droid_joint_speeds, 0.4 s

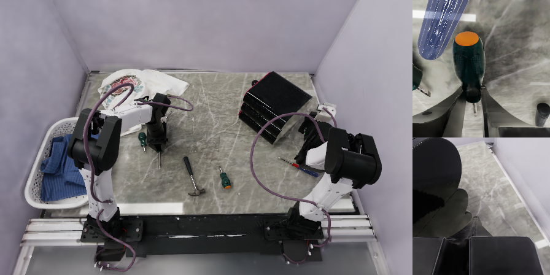R joints -17 104 26 71 0 -1, 410 -431 101, 95 -29 -11, -30 -95 0, 0. L joints -21 115 75 -46 -2 -24, 320 178 14, 8 1 -100, 7 -100 -1, 20. Camera -123 9 860, 50 -2 -86, -2 -100 2

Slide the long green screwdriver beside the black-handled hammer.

[0.00, 0.00, 0.00, 0.00, 0.00, 0.00, 1.00, 0.06, 0.10, 0.11, -0.02, 0.01, -0.11, 0.82]
